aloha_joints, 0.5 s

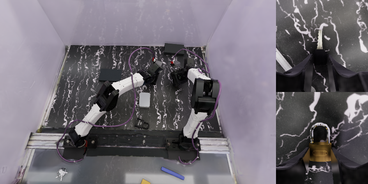R joints -4 112 74 -29 -17 -29, 414 -302 20, 37 27 -89, 50 -87 -5, 36. L joints -49 148 129 -34 -20 -20, 435 -127 22, 62 -21 -75, -36 -93 -4, 25. Camera -130 -46 929, 46 1 -89, 2 -100 0
[-0.861, 2.582, 2.245, -0.589, -0.352, -0.350, 0.27, -0.076, 1.957, 1.283, -0.511, -0.304, -0.511, 0.39]

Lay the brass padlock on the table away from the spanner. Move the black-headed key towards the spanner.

[-0.867, 2.696, 2.474, -0.628, -0.364, -0.361, 0.00, -0.098, 1.961, 1.282, -0.441, -0.316, -0.536, 0.00]
